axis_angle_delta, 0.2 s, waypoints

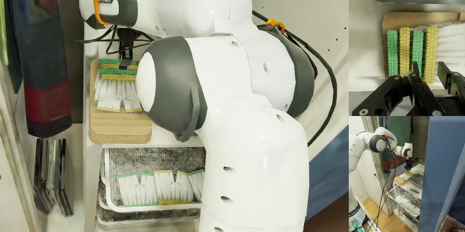R 703 96 93, 0 0 -100, -100 -2 0, 33. Camera -10 184 885, 55 -22 -81, -9 -98 20

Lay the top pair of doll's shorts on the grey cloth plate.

position: -1.5 0.1 -2.5; rotation: 0.63 0.72 0.28 0.3; gripper: 3.3
